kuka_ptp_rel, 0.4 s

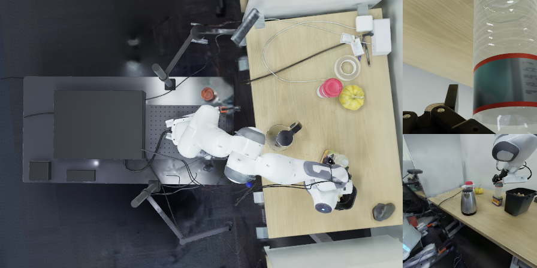R joints -30 25 9 -106 55 130 -110, 680 -138 197, 44 52 -73, -77 64 0, 88. Camera 54 -12 1997, -2 0 -100, 100 1 -2

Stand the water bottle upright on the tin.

PTP_REL {A1 -1.39, A2 -3.45, A3 -1.44, A4 -0.92, A5 -1.23, A6 -3.54, A7 0.70}
GRIP(87.5)
